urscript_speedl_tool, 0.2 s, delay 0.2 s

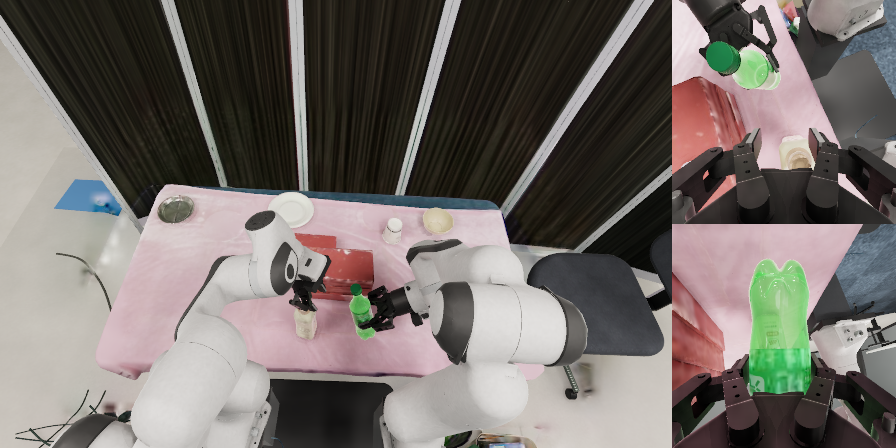R 109 1068 407, -85 50 -15, 4 -21 -98, 57. L -25 943 409, 35 93 -12, -40 3 -92, 50. Camera 1204, 2 82 57, 100 -3 0

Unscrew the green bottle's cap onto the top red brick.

speedl(in_tool([-0.020, -0.004, 0.098, -0.01, -0.28, -0.32]), a=5) # right
rq_move(203) # right
speedl(in_tool([0.094, -0.039, -0.012, -0.04, -0.42, 0.04]), a=5) # left
rq_move(106) # left
